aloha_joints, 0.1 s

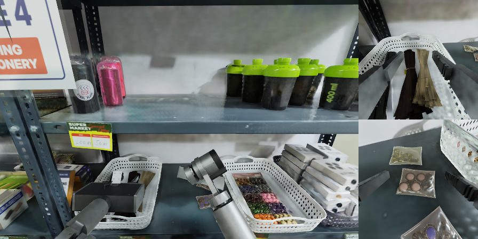R joints 155 -119 -103 -56 -38 90 42, 689 -116 35, 70 -28 -66, -38 -93 0, 92. L joints -101 -109 154 -129 56 98 -27, 582 183 133, 93 -3 -36, -3 -100 0, 47. Torso joints 521. Base. Camera 129 0 516, 94 0 -33, 0 -100 -1
[-1.769, -1.897, 2.681, -2.251, 0.976, 1.703, -0.469, 0.52, 2.699, -2.085, -1.795, -0.983, -0.661, 1.574, 0.729, 1.00, 0.521, 0.000, 0.000, 0.000]

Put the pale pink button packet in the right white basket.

[-1.769, -1.897, 2.681, -2.251, 0.976, 1.703, -0.469, 0.52, 2.701, -2.085, -1.791, -0.968, -0.661, 1.572, 0.730, 1.00, 0.521, 0.000, 0.000, 0.000]
